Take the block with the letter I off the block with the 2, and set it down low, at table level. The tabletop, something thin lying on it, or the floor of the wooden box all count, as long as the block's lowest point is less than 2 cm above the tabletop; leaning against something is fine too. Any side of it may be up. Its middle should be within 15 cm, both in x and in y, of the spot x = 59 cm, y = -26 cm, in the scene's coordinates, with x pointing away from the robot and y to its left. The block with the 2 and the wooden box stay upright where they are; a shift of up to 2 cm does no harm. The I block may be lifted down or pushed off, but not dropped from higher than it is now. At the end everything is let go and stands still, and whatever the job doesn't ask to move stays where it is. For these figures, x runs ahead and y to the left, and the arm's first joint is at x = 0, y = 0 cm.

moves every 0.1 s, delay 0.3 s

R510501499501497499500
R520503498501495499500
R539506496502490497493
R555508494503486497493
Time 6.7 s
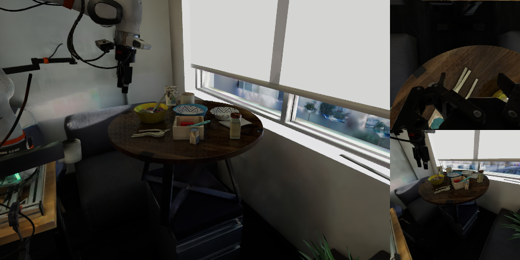C523 R426556484479597493456496590089e328465458

R569510493503482496490
R578512492503480496495
R583514492503479496490
R584516493504479496494
R584518494504479496491
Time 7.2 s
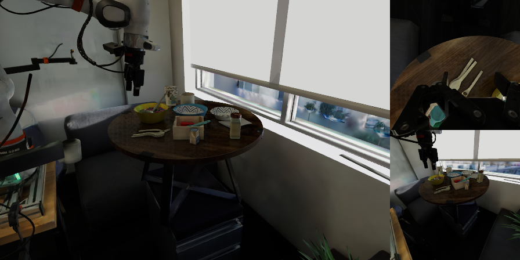C523 R439558482484598494444496583079e336466460

R584520495505479496495
R583523495505479495490
R583525496505478495494
R578528496504479495491
R573530497504480496495
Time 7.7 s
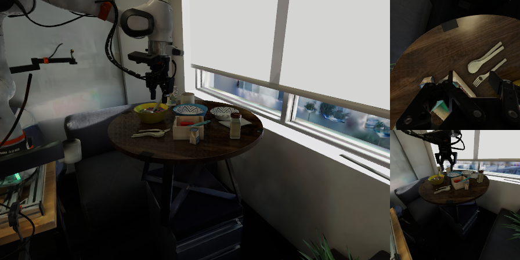C523 R466565479491599495425497566066e355473466

R562529499504483496494
R553526500504485496500
R541519501503489497500
R531513502503491497500
R522505503503494498500
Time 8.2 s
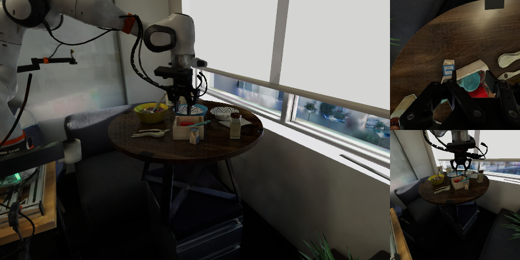C523 R488577476497600497411499546054e372484468

R516500504503496498500
R512497503502498499500
R510496503502498499500
R508497502
R507498502
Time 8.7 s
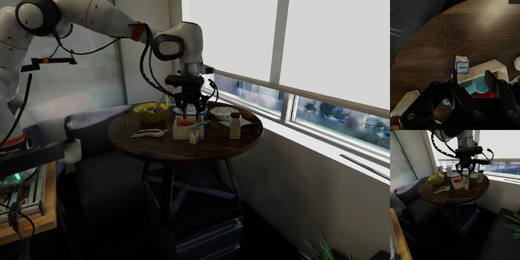C523 R495582475499600498408499539053e379490469

R505499501
R503500501
hold
hold
R498499501
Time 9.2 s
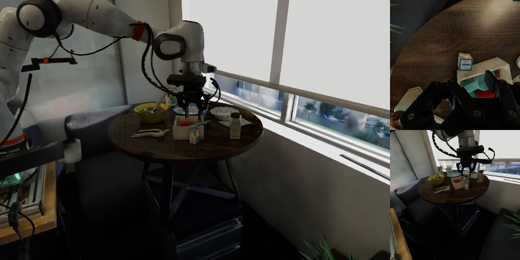C523 R497581476500600500407500538053e380491468

R498499500
R498499500
hold
hold
hold
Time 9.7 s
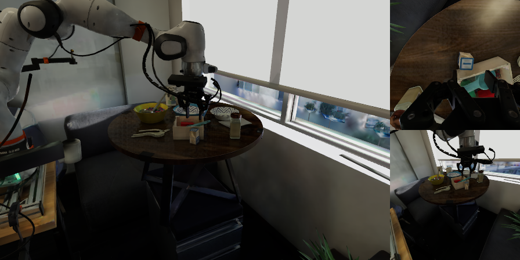C523 R498582476500600500407500537053e380491468

R499511498
R499522496500499500500
R499521496
R500526497500498499500
R502526498500498498500
R501525499500498497500
R501519500501499497500
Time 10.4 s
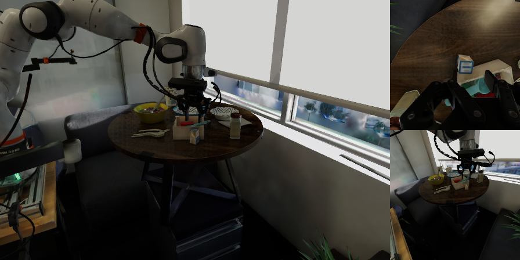C523 R497585476498600500407498537053e381492468

R500517500
R500514500
R500513500
R500513500
R500511500
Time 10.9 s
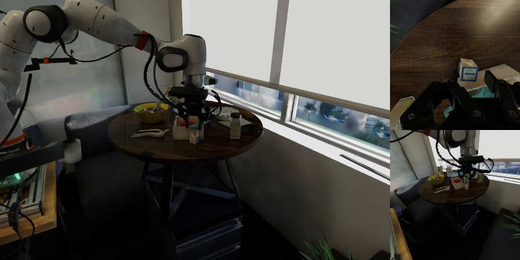C523 R497593475498600500407498535053e383495468

R500511500
R501511500
R501510500
R500508500
R500506500
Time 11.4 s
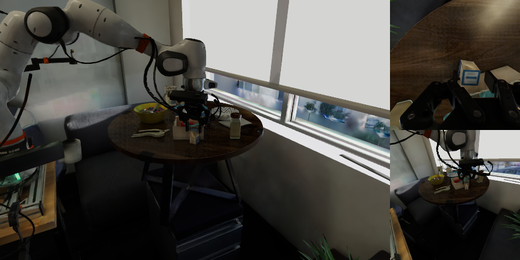C523 R497596475498600500407498535053e384495468

R500504500
R500503500
R500503500
R499503500
R498501500
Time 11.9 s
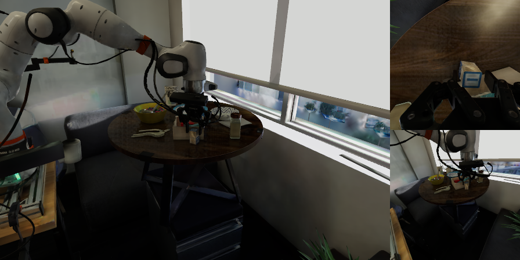C523 R498598475498600500407498535053e384496469

R497498500
R497496500
R497496500
R498496500
R499498500
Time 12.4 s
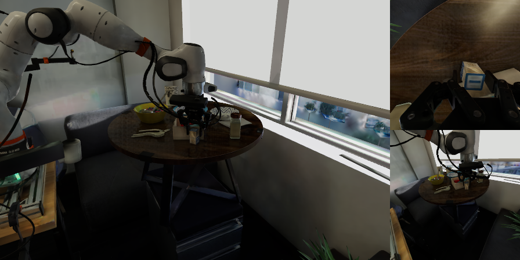C523 R498599475500600500406500535053e384496468

hold
hold
hold
hold
hold
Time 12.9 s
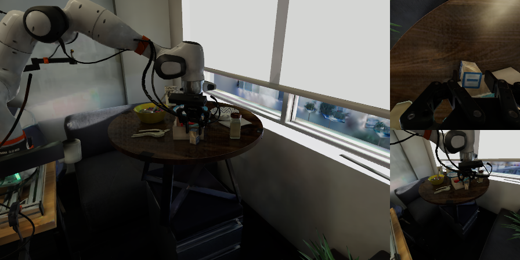C523 R497598475500600500406500535053e383495468

hold
R501501500499500500460
R501501500499499500460
R501501500499500500460
R501501500499500500461
R501501500499500500470
R501501500499500500471
R501501500499500500471
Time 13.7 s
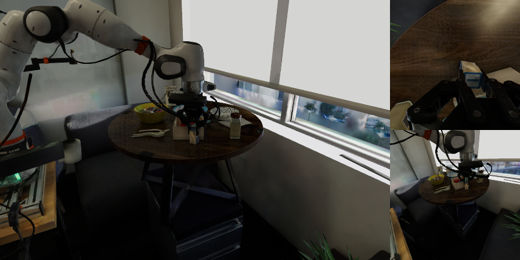C523 R497598475500600501406500535031e383495468

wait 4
R499495498
R498489496
R489483491
R480477486
R469481481
R459487478
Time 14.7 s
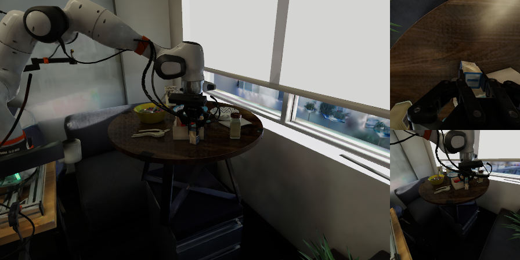C523 R497598475500600500406500535030e382494468

R457502479
R460514481
R469522486
R477524489
R484520492
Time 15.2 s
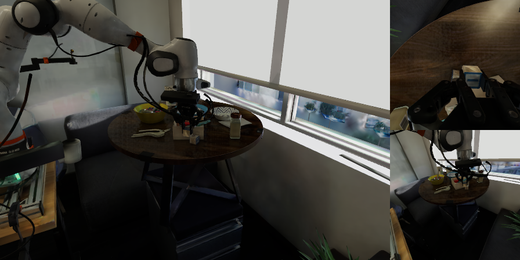C523 R490595470500600499407500536030e378489467

R490514494
R494508496
R497505497
R498502497
R499501498
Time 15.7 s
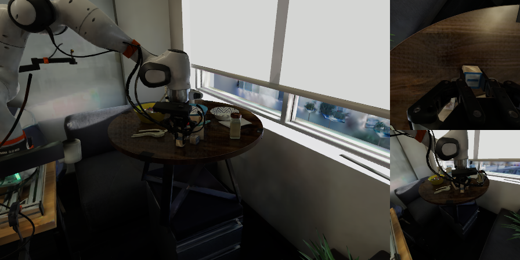C523 R484604468499600499407500535030e376487466

R499500498
R499500498
R499500498
R499500498
R498500498
R498500498
R497500499
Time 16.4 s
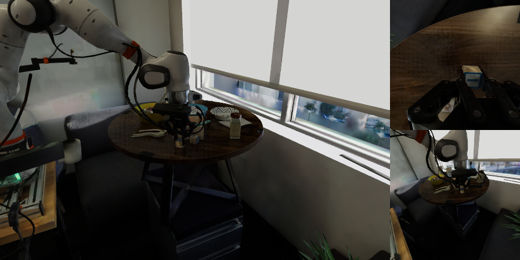C523 R483605468500600499406500535030e376487466

R496500500
R496500501
R497500501
R497500502
R498500502
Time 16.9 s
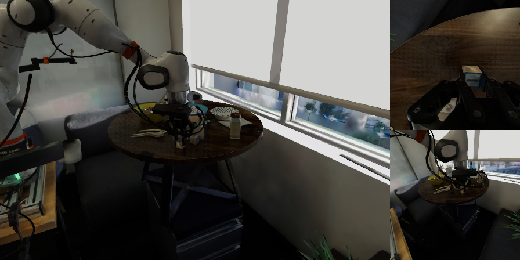C523 R484605467501600499406501535030e376487466

hold
hold
hold
R501500501500500501517
R501500501500500501517
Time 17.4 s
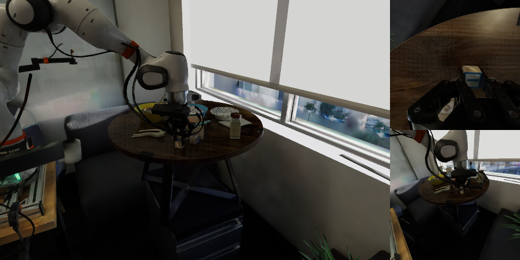C523 R483605467500600500406500535030e375486466

R501500500500500501517
R501499500500500500509
R502498499
R502498499
R502498499
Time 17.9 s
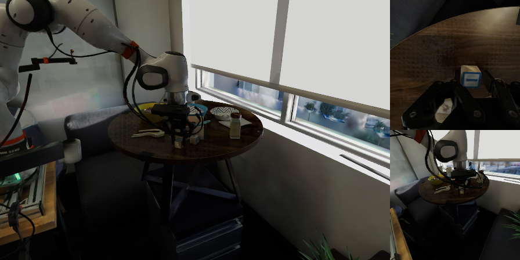C523 R482606467500600500406500535047e375486466

R502498499
R502498499
R502498499
R502498499
R502499499
R501486499500500500516
R501473500500500501516
R499453500500500501513
R498437499
R497449498
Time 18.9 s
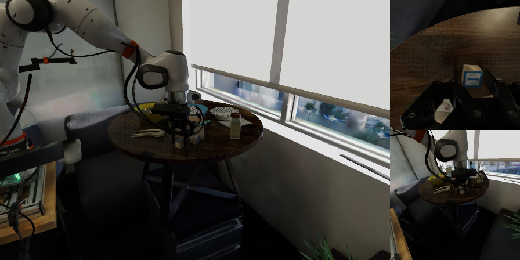C523 R483604467500600500406500535054e375486466

R496468498
R496489497
R496502497
R497506497
R497506496
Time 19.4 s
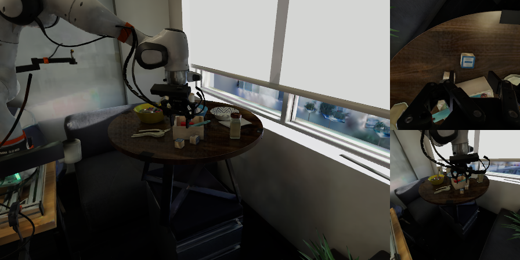C523 R484587468501600502406500535063e370481465

R498506497
R499504497
R499502498
hold
hold
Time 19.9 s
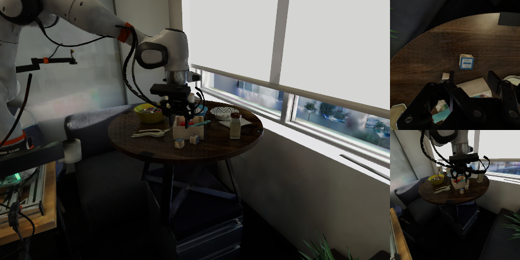C523 R483587468500600501406499535063e370481465

hold
hold
hold
hold
hold
hold
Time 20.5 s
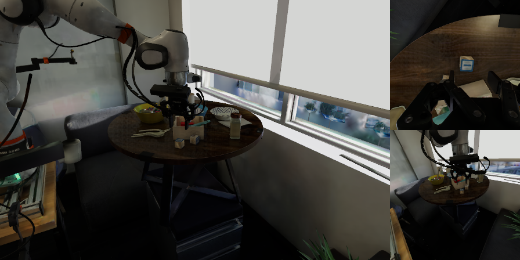C523 R483588467499600500406499535063e370482465

hold
hold
hold
hold
hold
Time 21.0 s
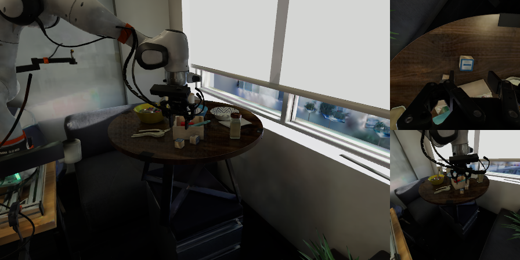C523 R483588467499600500406499535063e370482465

hold
hold
hold
hold
hold
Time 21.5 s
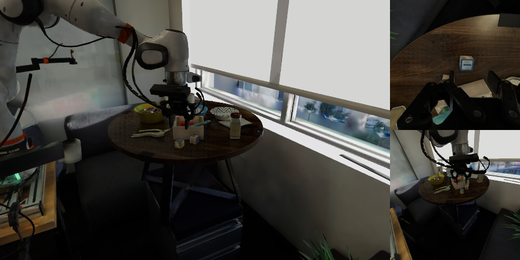C523 R483588467499600500406500535063e370482465

done
